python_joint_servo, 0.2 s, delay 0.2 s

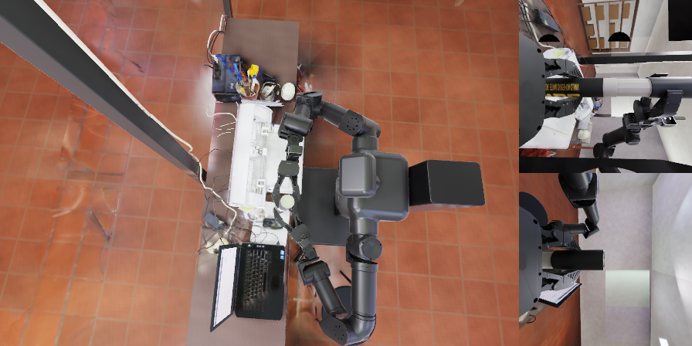R joints -40 -40 25 -141 -80 40 14, 307 107 444, 3 100 0, 100 -3 0, 48. L joints 85 90 30 -137 38 -36 16, 310 91 232, 65 -76 0, -76 -65 0, 48. Camera 399 186 1367, 2 -21 -98, -100 -8 0
right.servo_j([-0.695, -0.704, 0.435, -2.455, -1.388, 0.702, 0.246])
right.gripper.move(0.048)
left.servo_j([1.491, 1.575, 0.526, -2.389, 0.658, -0.633, 0.272])
left.gripper.move(0.048)

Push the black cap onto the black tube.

right.servo_j([-0.614, -0.723, 0.458, -2.466, -1.291, 0.651, 0.299])
right.gripper.move(0.006)
left.gripper.move(0.005)
